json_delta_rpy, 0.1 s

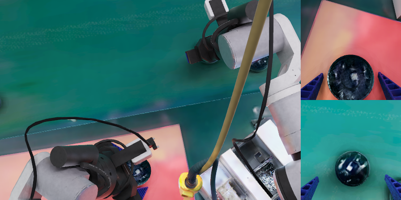R 605 -229 65, 50 8 -86, 15 -99 0, 103. L 352 7 22, 17 -52 -84, -95 -31 0, 89. Camera 149 12 1009, 35 -7 -94, -19 -98 0

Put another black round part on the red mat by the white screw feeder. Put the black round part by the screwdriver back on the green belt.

{"right": {"position": {"x": 0.3, "y": -0.5, "z": 1.5}, "rotation": {"roll": 0.0, "pitch": -0.2, "yaw": 0.0}}}
